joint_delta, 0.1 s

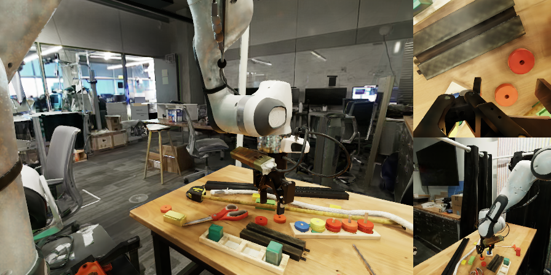R joints 3 31 0 -121 0 153 17, 573 28 60, 0 0 -100, 25 97 -1, 61. Camera 58 -301 387, 64 74 -20, 76 -65 -2

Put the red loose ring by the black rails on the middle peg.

R511504502500498504515492
